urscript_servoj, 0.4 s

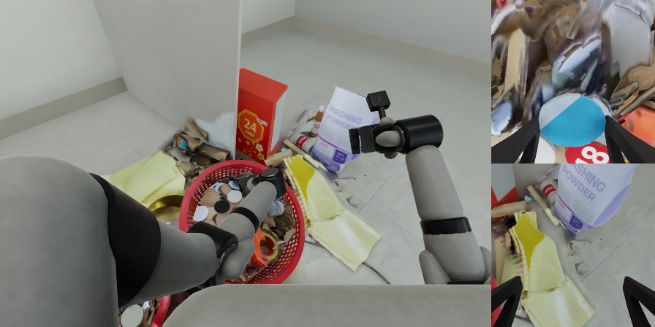R joints 0 20 4 -126 7 73 -1, 591 -284 477, 75 -13 -65, 2 -98 22, 89. L joints -10 -14 -23 -59 -71 52 -46, 562 42 224, 26 10 -96, -84 -46 -28, 55. Torso joints 178. Base. Camera 65 60 914, 70 0 -72, 0 -100 0
servoj([-0.0049, 0.3489, 0.0753, -2.2034, 0.1205, 1.2682, -0.0240]) # right
rq_move(2) # right
servoj([-0.1666, -0.2460, -0.4087, -1.0264, -1.2309, 0.9057, -0.8054]) # left
rq_move(100) # left
set_torso([0.178])
set_base([0.000, 0.000, 0.0000])

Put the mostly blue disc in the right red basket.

rq_move(4) # right
servoj([-0.1677, -0.2484, -0.4063, -1.0232, -1.2359, 0.8993, -0.7978]) # left
rq_move(115) # left
set_base([0.000, 0.000, 0.0002])
